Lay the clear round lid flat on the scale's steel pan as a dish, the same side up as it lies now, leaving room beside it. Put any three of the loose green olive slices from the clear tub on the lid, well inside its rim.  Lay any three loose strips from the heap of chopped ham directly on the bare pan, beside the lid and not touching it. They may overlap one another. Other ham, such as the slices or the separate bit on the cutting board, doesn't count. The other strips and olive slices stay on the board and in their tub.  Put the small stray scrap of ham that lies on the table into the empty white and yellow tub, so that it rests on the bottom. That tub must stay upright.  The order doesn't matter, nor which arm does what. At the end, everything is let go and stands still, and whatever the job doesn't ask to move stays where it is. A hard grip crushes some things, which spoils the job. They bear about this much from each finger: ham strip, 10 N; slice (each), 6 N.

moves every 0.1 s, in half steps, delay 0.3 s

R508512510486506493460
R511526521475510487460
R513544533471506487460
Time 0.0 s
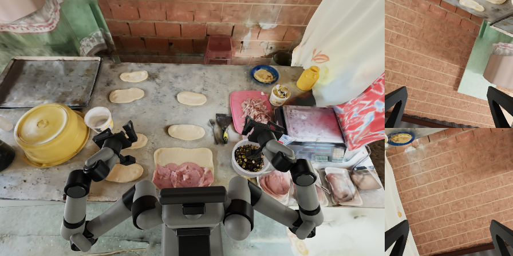C559 R563663360497534594405471507089e604711276 L436664354496535594407533484089e405712266

R514554539472504491474
R520554539476506491490
R516554539480504491500
R516556541480504491500
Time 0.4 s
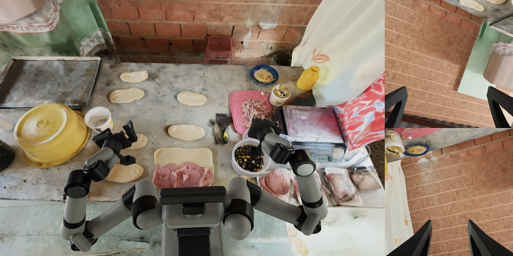C559 R566669365504548588404479516035e607704279 L436664354496535594407533484089e405712266

R516560543480504491500
R509536524488502493500
R505538524488500495500
R507548532484502493500
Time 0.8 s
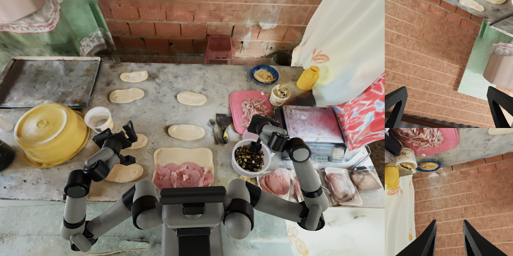C559 R570680373510560579404486523029e608701282 L436664354496535594407533484089e405712266

R508564540478504493500
R503536524488502495500
R503536524488502495500
R505550532484504493500
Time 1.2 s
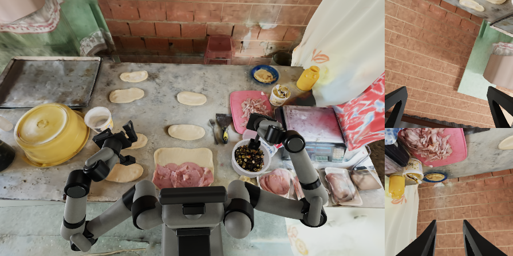C559 R572690379514568572404493525029e609699285 L436664354496535594407533484089e405712266

R502566538480506491500
R497538522488504495500
R497536522488504495500
R501550530484506493500
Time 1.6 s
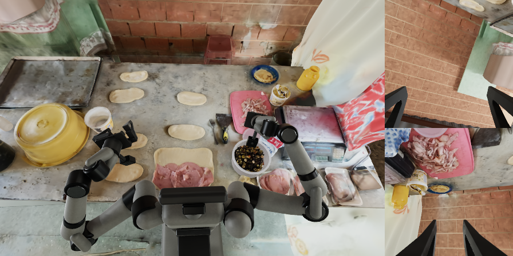C559 R574698384518574565404499528029e610696288 L436664354496535594407533484089e405712266

R500570536478506489500
R499540522486502493500
R499538520486504493500
R501550526482506489500
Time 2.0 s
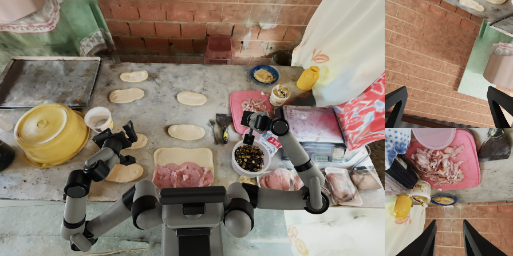C559 R574708389523579556405505531029e610692294 L436664354496535594407533484089e405712266

R499566530479506487500
R497564526479508485500e485440559
R497564526477510485500e477428567
R491532526485504485500
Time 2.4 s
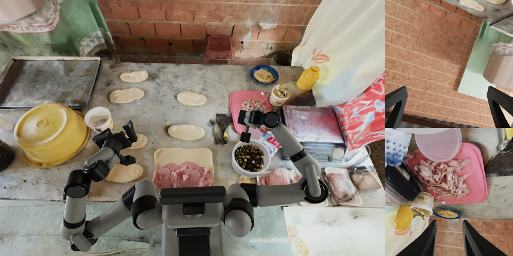C559 R574720395530585544407516533029e609686303 L436664354496535594407533484089e405712266

R489526528487506483500
R493556518477512483500
R496568506471512479500e432438583
R496560500471514477500e422438581
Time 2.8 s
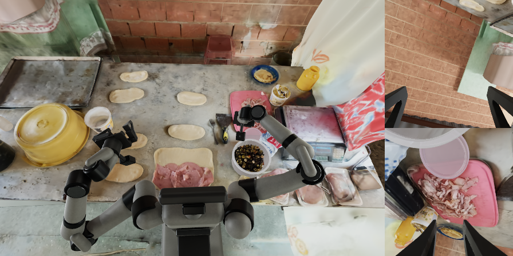C559 R575732400541587528412531535029e604675315 L436664354496535594407533484089e405712266

R494540502477514475500
R494532504479514473500
R503548486475516473500e419488562
R505554478477516475500e423496557
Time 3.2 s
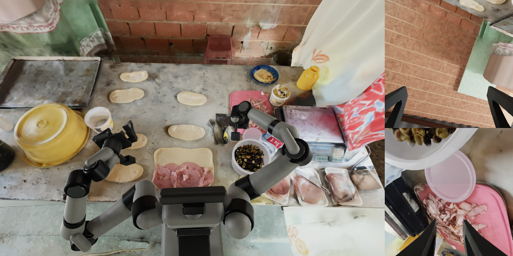C559 R575744401555583506421549536029e592666330 L436664354496535594407533484089e405712266

R498526490487510485500
R498516496494506492500
R506520492496506492500
R507524488494506492500
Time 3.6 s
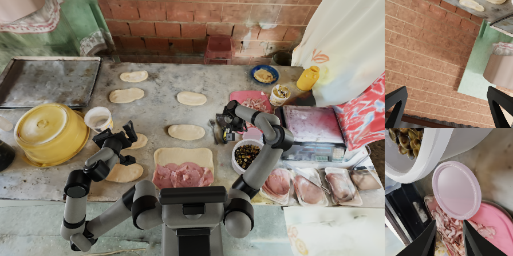C559 R575753399568573489434567535029e578664341 L436664354496535594407533484089e405712266

R505522488494504494500
R504516492496504496500
R504512494496504496500e484502509
R504514494496506496500e481504511
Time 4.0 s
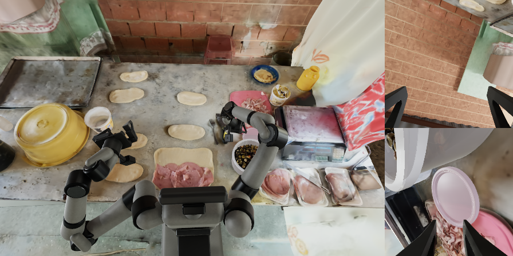C559 R576756398570569485438570535029e575667343 L436664354496535594407533484089e405712266

R502514496498504496500
R498512498
R500508496
hold
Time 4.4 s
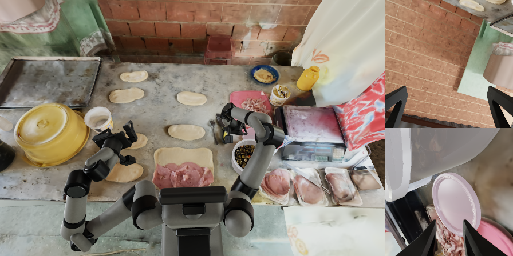C559 R577759397572566481442573535029e573668345 L436664354496535594407533484089e405712266

hold
hold
R498522502508500498500
R496538504514500497500
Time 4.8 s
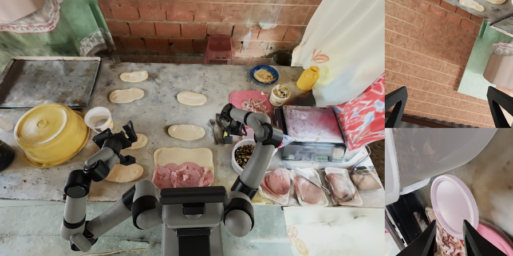C559 R577760397573566480442574534029e572669346 L436664354496535594407533484089e405712266

R494538498510498496500
R496532496
R500526502
R502520502
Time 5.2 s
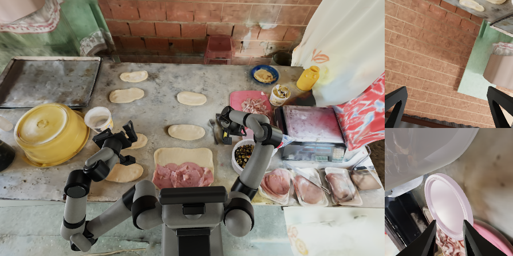C559 R577763398573566483444572540029e572670346 L436664354496535594407533484089e405712266

R504514500
R508510502
R512508505e512512497
R514508503e512512497
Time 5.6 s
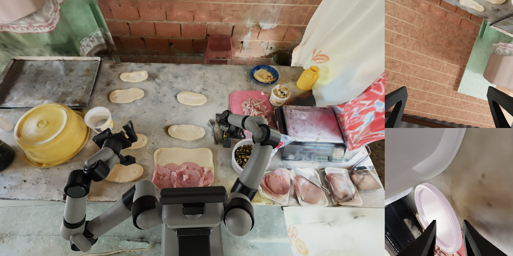C559 R577769397573566484443572540029e572673347 L436664354496535594407533484089e405712266

R512508499
R514510499
R512508499
R512508497
